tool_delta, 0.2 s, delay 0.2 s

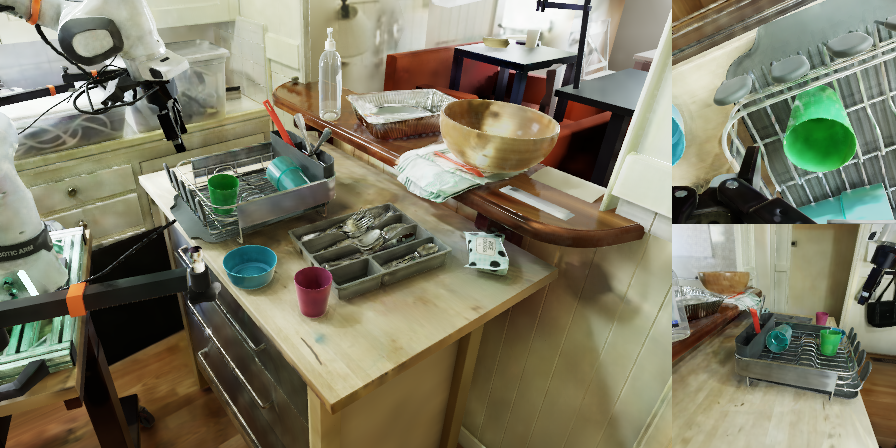R -348 431 1050, 18 97 13, -21 -9 97, 85. Camera 684, 0 52 85, 100 -1 0

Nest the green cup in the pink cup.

R476521515500513479456
